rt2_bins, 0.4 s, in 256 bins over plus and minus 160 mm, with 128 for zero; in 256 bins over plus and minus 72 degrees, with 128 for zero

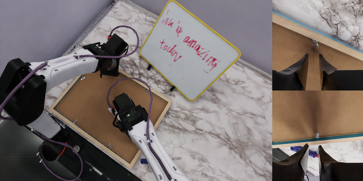R 182 15 48, -2 -5 -100, 97 -23 0, 21. L 357 287 39, 36 18 -91, 43 -90 -1, 21. Camera 129 15 771, 28 17 -95, 55 -83 1

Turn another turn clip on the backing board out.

0 127 128 127 128 128 128 193 128 128 128 128 128 128 191
